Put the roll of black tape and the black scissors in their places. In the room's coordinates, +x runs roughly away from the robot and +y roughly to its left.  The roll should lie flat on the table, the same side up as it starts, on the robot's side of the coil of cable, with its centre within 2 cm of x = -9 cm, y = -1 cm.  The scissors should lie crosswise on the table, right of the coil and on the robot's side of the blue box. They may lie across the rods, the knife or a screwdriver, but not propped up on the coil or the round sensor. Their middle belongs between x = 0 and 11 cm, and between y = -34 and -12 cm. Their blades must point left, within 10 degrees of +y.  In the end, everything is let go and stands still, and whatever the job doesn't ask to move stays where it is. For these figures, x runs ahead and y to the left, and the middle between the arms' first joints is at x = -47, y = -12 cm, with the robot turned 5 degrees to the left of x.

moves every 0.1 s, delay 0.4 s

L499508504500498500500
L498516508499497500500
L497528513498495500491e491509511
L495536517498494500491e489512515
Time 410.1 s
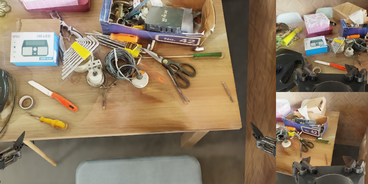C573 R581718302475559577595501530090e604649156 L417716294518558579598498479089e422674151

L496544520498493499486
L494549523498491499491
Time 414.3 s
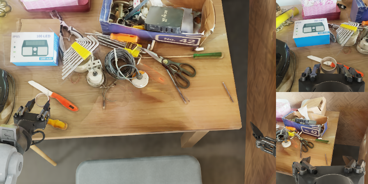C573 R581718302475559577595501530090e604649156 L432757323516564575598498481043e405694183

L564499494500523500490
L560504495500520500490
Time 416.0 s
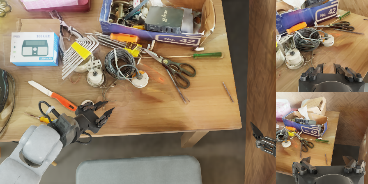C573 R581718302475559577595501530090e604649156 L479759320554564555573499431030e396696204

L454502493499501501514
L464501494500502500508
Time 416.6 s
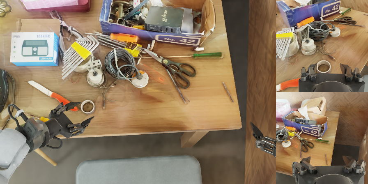C573 R581718302475559577595501530090e604649156 L456759315556563553569499428065e384683200

hold
hold
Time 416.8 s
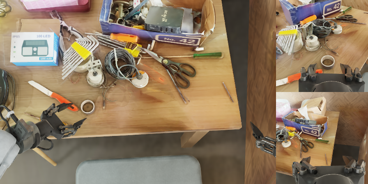C573 R581718302475559577595501530090e604649156 L453759315556564553569499428065e383681199

hold
L506505504500500500494
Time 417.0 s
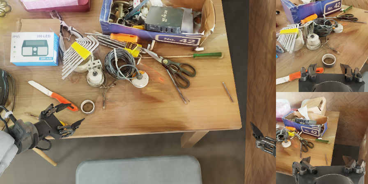C573 R581718302475559577595501530090e604649156 L453760314556564553569499428065e383681199

L512510509500500500494
L516516511499500500494
L515518513
L512514510
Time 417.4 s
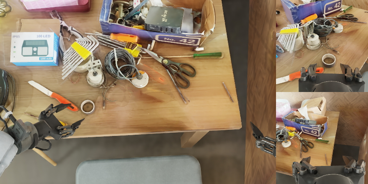C573 R581718302475559577595501530090e604649156 L453760315556564553569499428065e383681200

L508511506
L503506503500500500469
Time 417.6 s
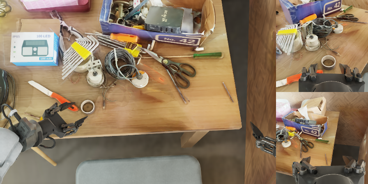C573 R581718302475559577595501530090e604649156 L456762317556564553569499428061e385684201

L501503501500500500470
L500501500500500500479
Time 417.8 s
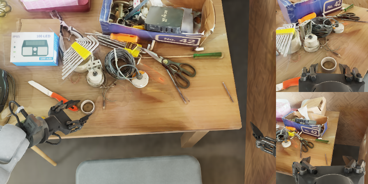C573 R581718302475559577595501530090e604649156 L459765319556564553569499428059e387688204

L500501500500500500486
L500501500500500500485
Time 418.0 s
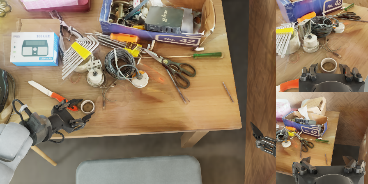C573 R581718302475559577595501530090e604649156 L460767321556564553569498428050e389689205

L500501500500500500485
hold
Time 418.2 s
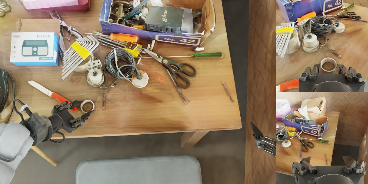C573 R581718302475559577595501530090e604649156 L460767321556564553569499428044e389690205

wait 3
L502493499
L504485499
L517480499
L528479499
L542487496
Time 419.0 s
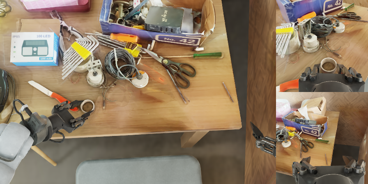C573 R581718302475559577595501530090e604649156 L460766320556564552569498428044e389689205

L547494497
L539506496
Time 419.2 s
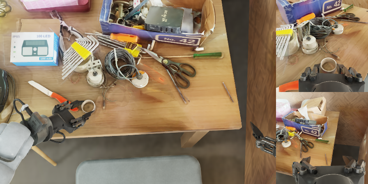C573 R581718302475559577595501530090e604649156 L462763320556564553569499428044e389690205

L527514498
L511517499
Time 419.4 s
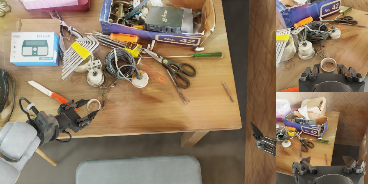C573 R581718302475559577595501530090e604649156 L468761320556564553569499428044e390691205

L504513500
L499506502
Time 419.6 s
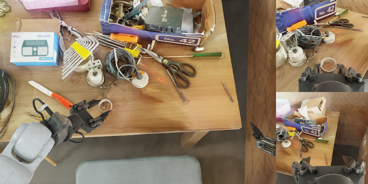C573 R581718302475559577595501530090e604649156 L479761319557564553569499428044e395695206

hold
hold
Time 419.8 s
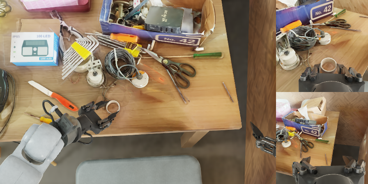C573 R581718302475559577595501530090e604649156 L481764319557564553569499428044e397697207

hold
L500500500500499501514
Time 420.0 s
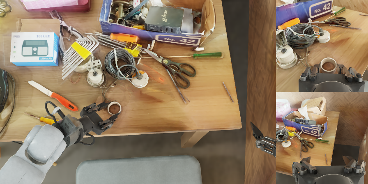C573 R581718302475559577595501530090e604649156 L482767319557564553569498428044e398698207

L500500500500499501511
L501500499500500500509
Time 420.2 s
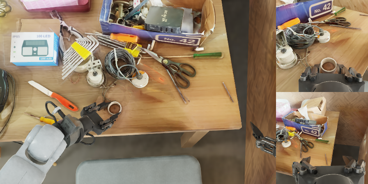C573 R581718302475559577595501530090e604649156 L482767319557564553569498428044e398698207

hold
hold
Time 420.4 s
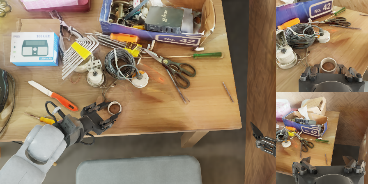C573 R581718302475559577595501530090e604649156 L482767320556564553570499428045e398698207

hold
hold
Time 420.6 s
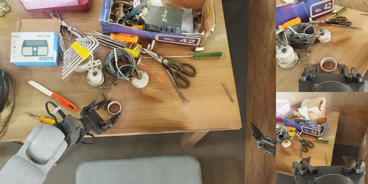C573 R581718302475559577595501530090e604649156 L482767320556564553570499428053e398698207

R500500500500500500460 L496493496500500500507
R500500500500500500460 L492487493500500500507
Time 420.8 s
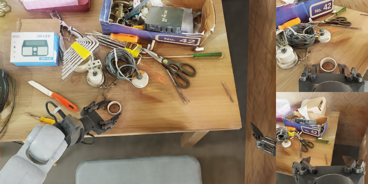C573 R581718302475559577595501530090e604649156 L482767319556564553569499428054e398698207

R500500500500500500466 L484479489500500500506
R500500500500500500485 L481473485
R500500500500500500495 L479469483
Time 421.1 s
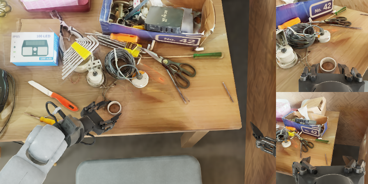C573 R581718302475559577595501530085e604649156 L482766319556564553569499428055e398698207

L479468482
L483474486
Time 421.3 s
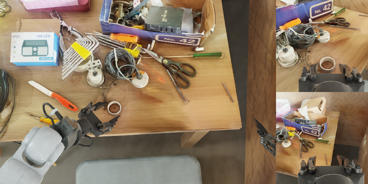C573 R581718302475559577595501530051e604649156 L479762316556564553569498428060e394694204

Re504495501 L487480490
Re504495501 L493489495e489485498
